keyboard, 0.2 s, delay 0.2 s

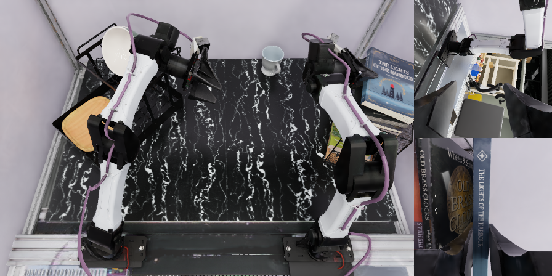R 455 672 590, 92 17 36, 22 -97 -9, 18. L 13 657 528, 94 24 -24, 23 -97 -9, 62. Camera 975, -1 86 50, 100 1 0

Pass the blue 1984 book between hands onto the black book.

R> d1 f1 s1 j1 z18
